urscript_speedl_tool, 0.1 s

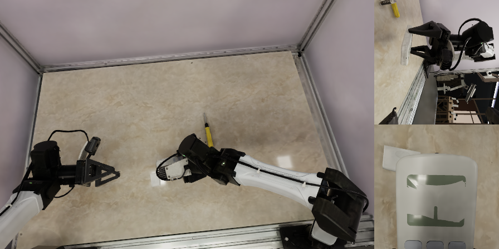R -38 808 205, -55 81 20, -24 -39 89, 54. L -231 723 157, 99 10 7, 11 -99 -8, 85. Camera 896, -2 92 39, 100 2 0

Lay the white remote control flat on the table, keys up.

speedl(in_tool([-0.031, -0.002, 0.024, 0.61, -0.25, 0.29]), a=5) # right
rq_move(142) # right
speedl(in_tool([-0.006, -0.004, -0.003, -0.02, -0.03, -0.01]), a=5) # left
rq_move(15) # left
